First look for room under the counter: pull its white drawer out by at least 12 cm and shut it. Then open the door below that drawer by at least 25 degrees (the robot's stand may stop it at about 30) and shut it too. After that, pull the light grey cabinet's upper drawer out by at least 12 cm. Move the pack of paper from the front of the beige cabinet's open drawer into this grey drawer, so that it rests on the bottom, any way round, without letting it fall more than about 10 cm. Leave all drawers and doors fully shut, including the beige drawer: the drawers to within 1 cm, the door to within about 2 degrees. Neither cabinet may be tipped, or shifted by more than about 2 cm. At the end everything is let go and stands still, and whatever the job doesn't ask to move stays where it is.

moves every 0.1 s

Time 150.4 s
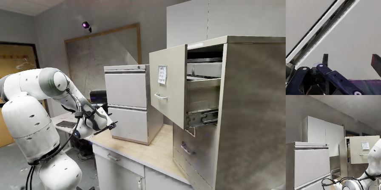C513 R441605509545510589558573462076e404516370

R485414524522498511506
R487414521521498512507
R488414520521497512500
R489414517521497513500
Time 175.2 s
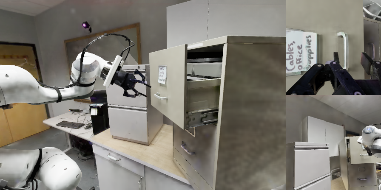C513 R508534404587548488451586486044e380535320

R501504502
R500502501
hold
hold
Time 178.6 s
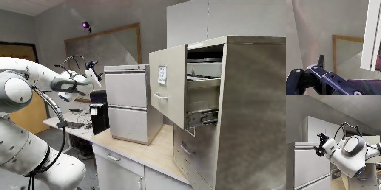C513 R425503507540453579521588542087e394521341

R499512521498495501500
R500512513498497501500
R500513509498497500500
R500513508498498500500
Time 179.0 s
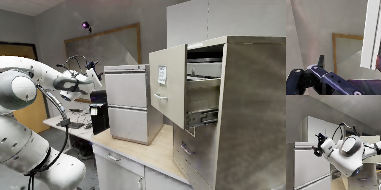C513 R424503509539453579520588542087e395519343

R501513508
R501510506
R501506503
R500502500
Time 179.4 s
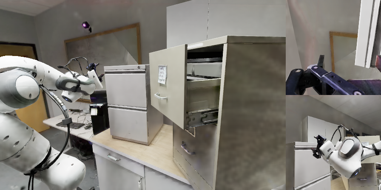C513 R425506511538455581519589541087e396519345

hold
R500499498
R501499498
R501499498
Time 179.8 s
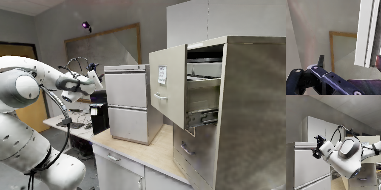C513 R424506512538455581520589541087e396519345

R501499497
R500498497
R500498497
R500499498
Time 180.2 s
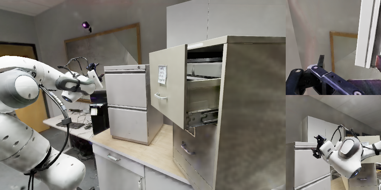C513 R425506511538454581520589541087e395519345

hold
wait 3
R503501507
R507501515
R510499524
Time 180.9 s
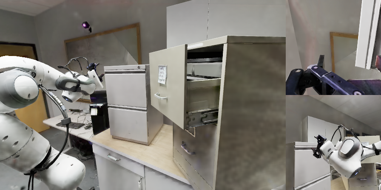C513 R426506511538454580520589541087e396519346

R513496532
R512495536
R512495537
R509495532502499500500
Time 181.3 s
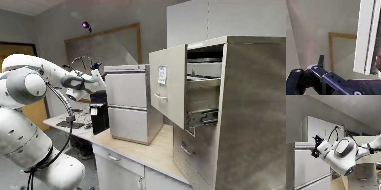C513 R429505518538455581520589541087e398517351

R507495528504499499500
R504493521507499497500
R502492515508500497500
R500492510509500496500
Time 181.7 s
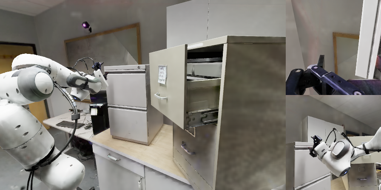C513 R430503521537449578522586546087e400516356

R498491507509500496500
R498491504509500496500
R498492502508500497500
R498494500506500498500
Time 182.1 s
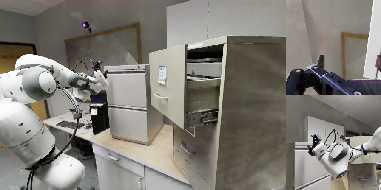C513 R430500521535442574525581553087e401516358

R498495499503500498500
R498497496
R497498493
R495498489
